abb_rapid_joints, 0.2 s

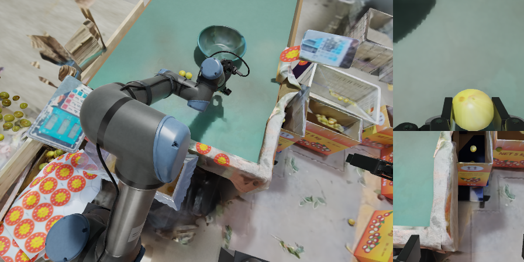R joints -73 -54 -111 -76 82 16, 377 -367 826, 49 1 -87, -3 -100 -2, 87. L joints -100 -131 -88 -23 83 13, 756 10 451, 44 -20 -88, -43 -90 0, 36. Camera 146 36 1240, 40 3 -91, 28 -95 9
T_ROB_R: MoveAbsJ [-73.1,-54.2,-111.0,-76.1,82.3,16.0], vmax, fine, tool0;
T_ROB_R: g_MoveTo 87.4;
T_ROB_L: MoveAbsJ [-99.5,-131.1,-88.0,-22.6,82.8,13.4], vmax, fine, tool0;
T_ROB_L: g_MoveTo 35.7;

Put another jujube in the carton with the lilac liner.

T_ROB_R: g_MoveTo 87.5;
T_ROB_L: MoveAbsJ [-98.6,-123.7,-93.7,-27.2,82.1,18.6], vmax, fine, tool0;
T_ROB_L: g_MoveTo 0.1;
